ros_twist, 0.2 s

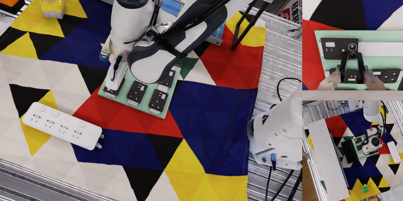R 507 -18 33, 0 0 -100, 0 -100 0, 15. Camera 399 423 743, -1 -49 -87, -94 -30 18

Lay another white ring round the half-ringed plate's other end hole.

twist: {linear: {x: -0.002, y: 0.000, z: -0.002}, angular: {x: 0.00, y: 0.00, z: 0.00}}
gripper: {position: 0.010}
